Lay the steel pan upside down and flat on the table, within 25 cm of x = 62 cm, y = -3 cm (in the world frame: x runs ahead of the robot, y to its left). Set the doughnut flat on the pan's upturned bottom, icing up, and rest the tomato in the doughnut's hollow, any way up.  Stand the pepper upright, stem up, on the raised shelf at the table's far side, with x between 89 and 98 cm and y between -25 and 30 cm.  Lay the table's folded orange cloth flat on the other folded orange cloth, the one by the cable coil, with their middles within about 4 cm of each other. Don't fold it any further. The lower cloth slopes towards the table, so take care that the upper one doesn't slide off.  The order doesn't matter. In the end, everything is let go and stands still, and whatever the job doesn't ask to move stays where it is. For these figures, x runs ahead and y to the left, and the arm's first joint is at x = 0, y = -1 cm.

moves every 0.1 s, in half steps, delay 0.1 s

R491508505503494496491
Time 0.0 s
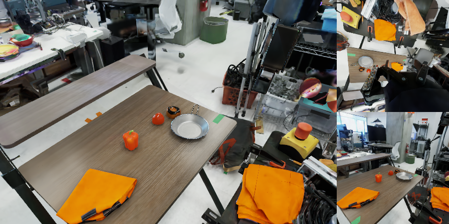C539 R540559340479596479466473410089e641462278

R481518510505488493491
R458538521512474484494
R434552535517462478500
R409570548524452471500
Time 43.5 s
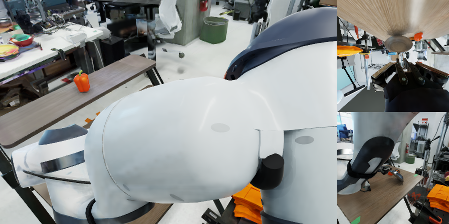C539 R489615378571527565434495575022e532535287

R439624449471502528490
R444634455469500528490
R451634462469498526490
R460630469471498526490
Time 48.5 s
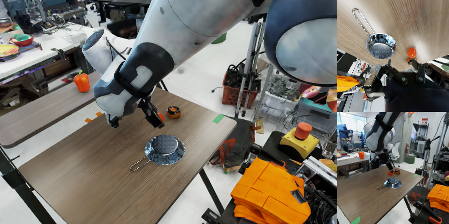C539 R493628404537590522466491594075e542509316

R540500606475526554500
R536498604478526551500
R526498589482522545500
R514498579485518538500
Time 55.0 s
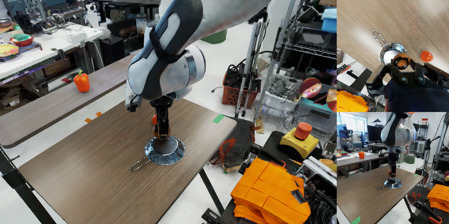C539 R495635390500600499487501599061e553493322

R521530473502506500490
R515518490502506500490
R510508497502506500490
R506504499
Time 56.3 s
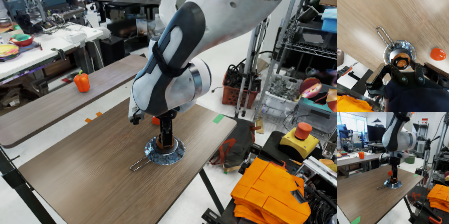C539 R498639385500600499491501600061e553493321

hold
R500496498502498500519
R500496498502498500519
R502496498500498500519
R502496500500500500511
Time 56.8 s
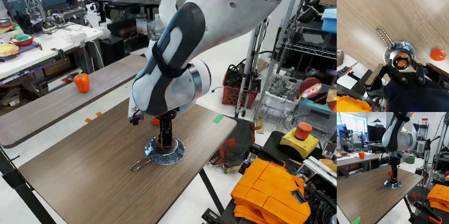C539 R497639385500600500490500600073e553493321

R502476502500498500500
R502456504500496500500
R499430524500480498500
R500410544500462498500
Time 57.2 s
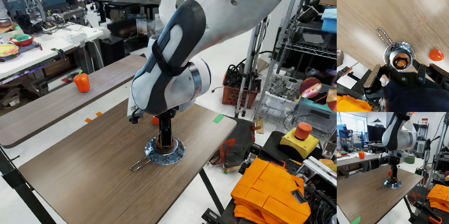C539 R496637385499600501489499599080e553492321

R494426579498438496500
R488452610496422497500
R484480629496416497500
R479502636496416497500
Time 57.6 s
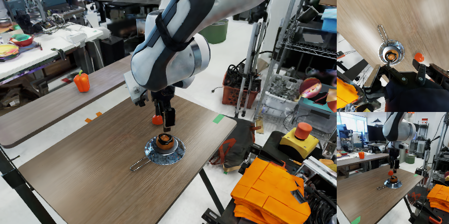C539 R495626395499600502462498592080e557489323

R477518622496426497500
R473524606495436495500
R474526580495450495500
R478522561498462496500
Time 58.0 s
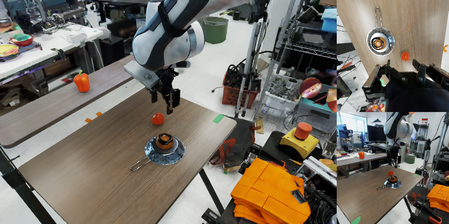C539 R494625412499600501432498574080e558496333

R483518539498474496500
R491514523496484497500
R496510515496490497500
R500508512496492497500
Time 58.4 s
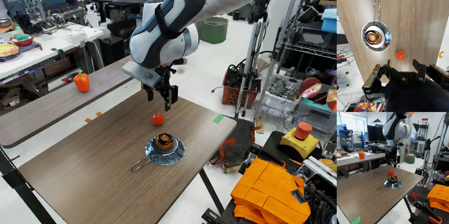C539 R491626417499600502425498566080e557501336

R502508512496494497500
R503508510496494497500
R502508512
R499506508
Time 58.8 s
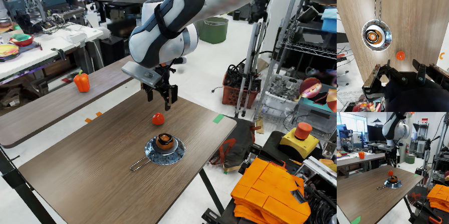C539 R491627417500600500423499564080e557502337

R499502504
hold
hold
hold
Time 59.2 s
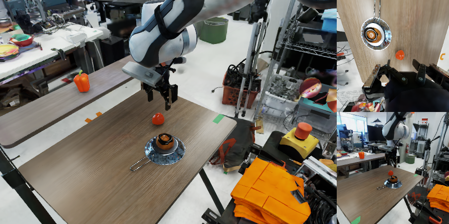C539 R491627418500600500422500563080e557504338

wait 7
R500520498
R500540500
R496572501
R492598503
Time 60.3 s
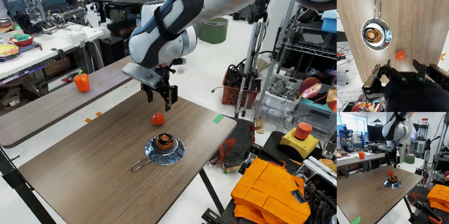C539 R491629418501600499422501563080e557505338

R485594510
R482582514
R480554519503502506500
R478528519503504506500
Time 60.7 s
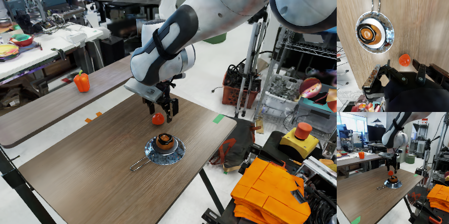C539 R493641416503600498422503562080e555511340

R480512519503504506500
R482506514503504506500
R483506512503504506500
R487508510501504506500
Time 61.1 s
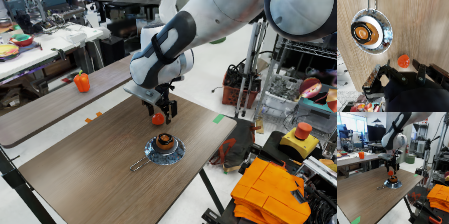C539 R491643417503600499422503562080e554514341

R489508509501504506500
R491508507
R494506503
R494502501
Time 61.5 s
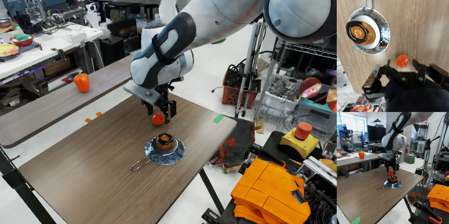C539 R490644419501600500422501563080e555515341

R496500499
R498498498
hold
hold
